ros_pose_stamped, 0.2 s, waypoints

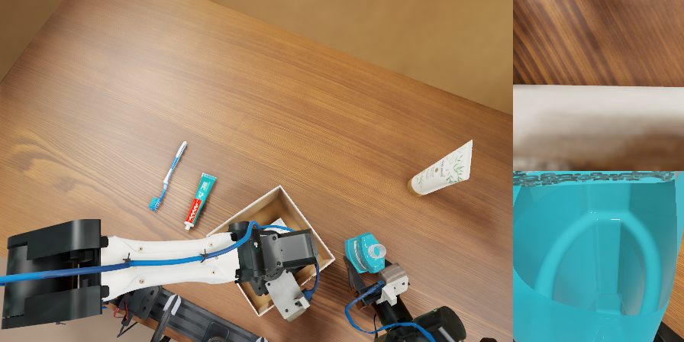R 266 -205 49, 65 72 -22, 74 -67 -1, 50. L 166 -69 38, -3 -35 -94, -86 49 -15, 35. Camera 146 -21 778, 26 12 -96, 42 -91 0
right_pose: {position: {x: 0.2660, y: -0.2053, z: 0.0488}, orientation: {x: -0.717, y: -0.313, z: -0.567, w: 0.257}}
right_gripper: {position: 0.0495}
left_pose: {position: {x: 0.1661, y: -0.0687, z: 0.0377}, orientation: {x: 0.485, y: -0.856, z: 0.146, w: 0.100}}
left_gripper: {position: 0.0354}

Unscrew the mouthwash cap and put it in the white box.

right_pose: {position: {x: 0.2698, y: -0.2085, z: 0.0482}, orientation: {x: -0.721, y: -0.313, z: -0.568, w: 0.246}}
right_gripper: {position: 0.0697}
left_pose: {position: {x: 0.1699, y: -0.0720, z: 0.0536}, orientation: {x: 0.484, y: -0.855, z: 0.159, w: 0.100}}
left_gripper: {position: 0.0443}
